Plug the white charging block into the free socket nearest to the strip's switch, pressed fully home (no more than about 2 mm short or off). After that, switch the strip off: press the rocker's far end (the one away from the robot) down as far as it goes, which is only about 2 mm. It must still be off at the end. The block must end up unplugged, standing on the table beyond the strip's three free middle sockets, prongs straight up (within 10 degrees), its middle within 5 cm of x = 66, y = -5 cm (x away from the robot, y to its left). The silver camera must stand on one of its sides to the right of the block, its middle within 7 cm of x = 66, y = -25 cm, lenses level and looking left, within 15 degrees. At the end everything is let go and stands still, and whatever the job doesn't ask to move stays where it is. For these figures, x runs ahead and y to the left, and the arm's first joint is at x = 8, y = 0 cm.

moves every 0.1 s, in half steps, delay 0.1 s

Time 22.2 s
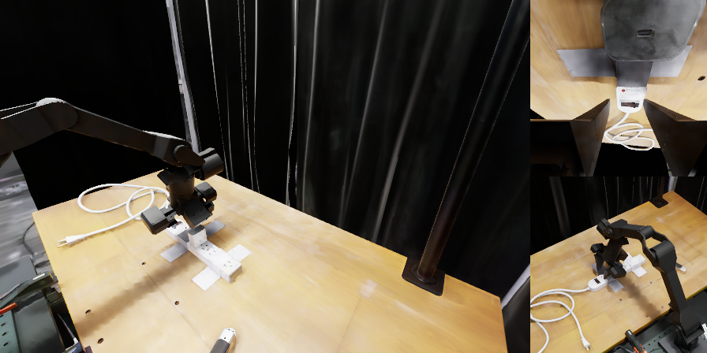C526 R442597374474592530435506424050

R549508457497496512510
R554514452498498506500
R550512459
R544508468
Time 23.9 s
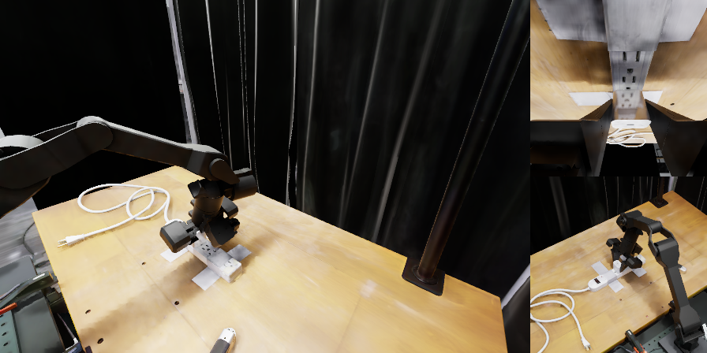C526 R455600362466590526436498423038

R501476502
R503470503
R503466503
R500468494511484482490
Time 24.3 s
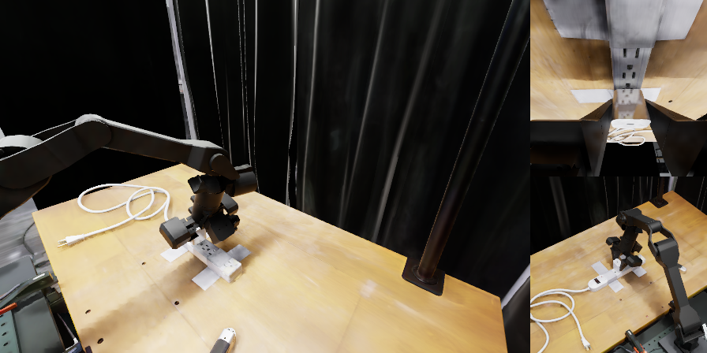C526 R455596362465590526437498423038

R497472487520470464490
R492492477523454444490
R490500475524446432490
R491508473520442425490
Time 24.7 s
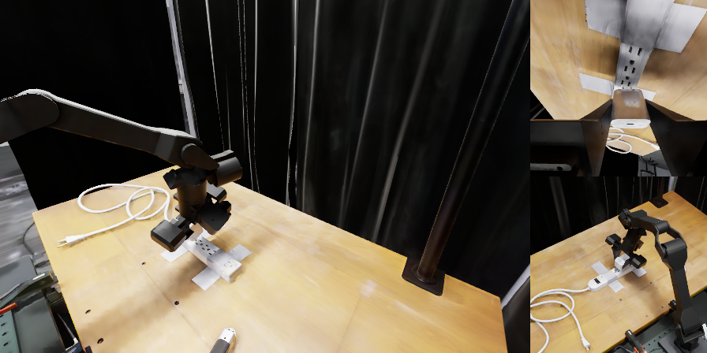C526 R454592359484593532459524412038

R491508471518442424490
R490508468513446421490
R488508468509448420490
R488510468506454417490
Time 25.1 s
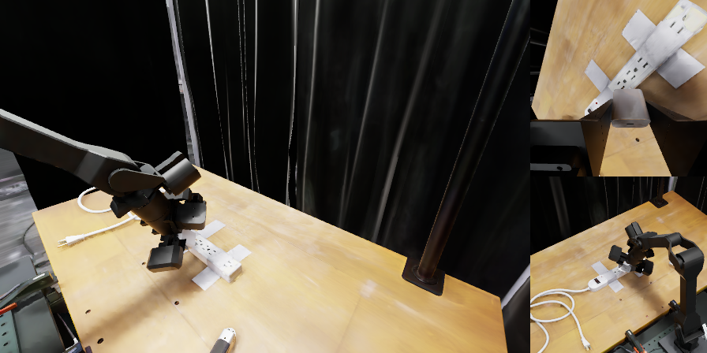C526 R450594352522586545522541412038

R490510468502456416490
R488518468497462417490
R488524468495468418490
R490536475496478437490
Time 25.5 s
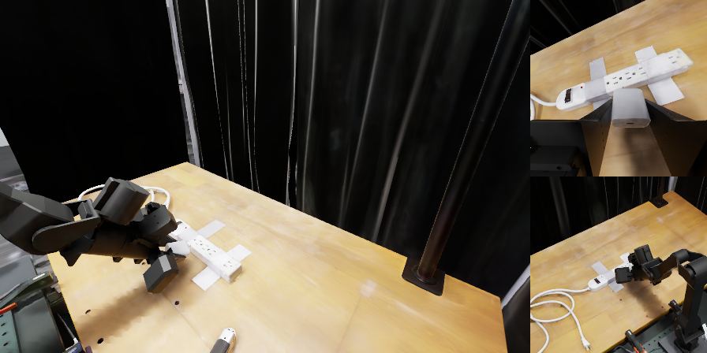C526 R448598346551565557564515425038

R492546481497486456490
R496544491497494479490
R499536496498498493490
R501520498
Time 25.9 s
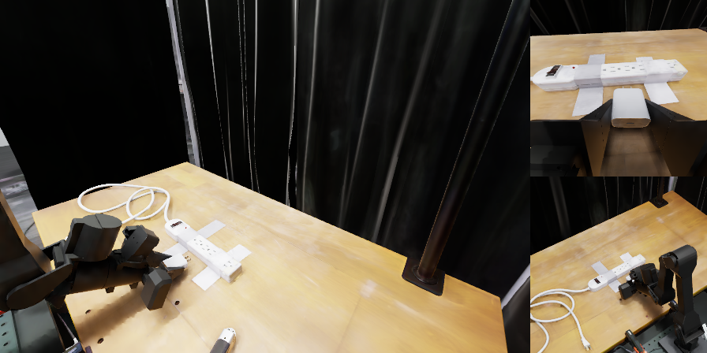C526 R447607344559555559571500430038

R502504501
hold
hold
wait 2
R499500498500502500526
